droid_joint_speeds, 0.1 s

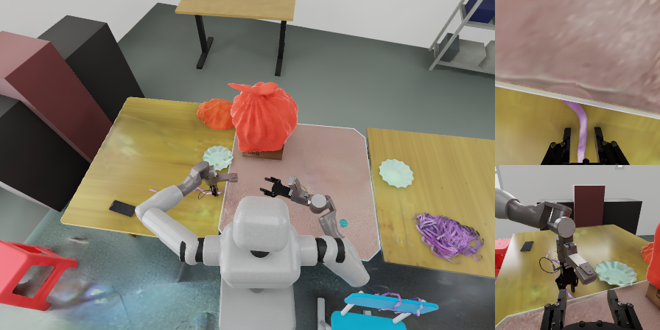R joints -14 37 -5 -130 28 18 40, 341 -35 241, 42 90 -11, 91 -42 1, 52. L joints -63 51 83 -93 -2 47 -66, 416 238 -6, 1 -7 -100, -99 -14 0, 29. Camera -189 19 1307, 51 3 -86, 1 -100 -2

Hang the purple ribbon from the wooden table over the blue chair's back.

[0.00, 0.00, 0.00, 0.00, 0.00, 0.00, 0.00, 0.24, 0.02, 0.01, 0.01, 0.00, 0.01, -0.01, 0.03, 0.58]
